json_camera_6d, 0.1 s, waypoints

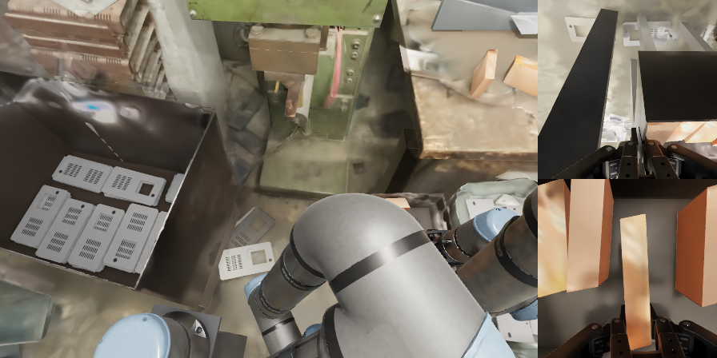R 421 228 851, -5 45 89, 4 -89 45, 27. L 306 401 740, 70 34 63, 1 -88 47, 6. Camera 762, -7 -46 -88
{"right": {"position": [0.421, 0.228, 0.851], "rotation": [-0.998, -0.054, -0.024, 0.037, -0.891, 0.452], "gripper": 0.027}, "left": {"position": [0.306, 0.401, 0.740], "rotation": [-0.719, 0.316, 0.619, 0.012, -0.885, 0.466], "gripper": 0.006}}

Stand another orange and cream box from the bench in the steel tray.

{"right": {"position": [0.419, 0.252, 0.851], "rotation": [-0.998, -0.055, -0.026, 0.038, -0.891, 0.452], "gripper": 0.000}, "left": {"position": [0.306, 0.401, 0.740], "rotation": [-0.720, 0.316, 0.618, 0.010, -0.886, 0.464], "gripper": 0.000}}
